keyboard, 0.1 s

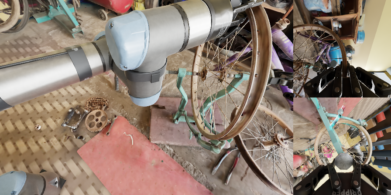R 403 345 322, -100 -1 7, -6 -45 -89, 61. L 231 133 334, 87 4 50, 5 -100 0, 17. Camera 751, -1 82 57, 100 1 0

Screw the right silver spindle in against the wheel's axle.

R> i9 l1 z15 L> x17
